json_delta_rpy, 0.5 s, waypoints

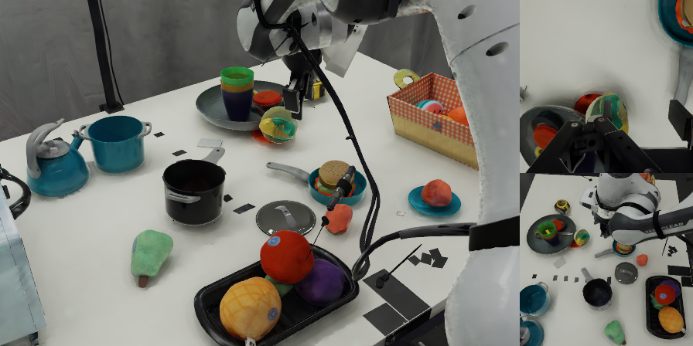R 719 -289 144, 19 -19 -96, -52 81 -27, 59. Camera -101 368 698, 68 -46 -57, -56 -83 0

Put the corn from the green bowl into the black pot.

{"arm": {"position": {"x": 77.5, "y": 18.0, "z": -3.4}, "rotation": {"roll": -7.1, "pitch": -1.1, "yaw": 3.6}}}
